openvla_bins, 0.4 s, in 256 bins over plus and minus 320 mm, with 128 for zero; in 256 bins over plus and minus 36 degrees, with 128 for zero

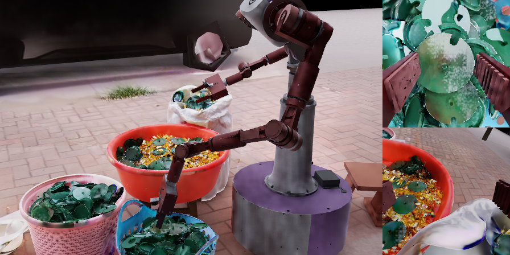R 26 -170 2346, -91 40 4, -22 -58 78, 92. L -123 355 1681, -30 91 30, -10 -34 94, 51. Camera 1284, 0 -94 -34

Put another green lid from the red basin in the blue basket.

128 128 128 128 128 128 255 129 103 144 132 143 133 153
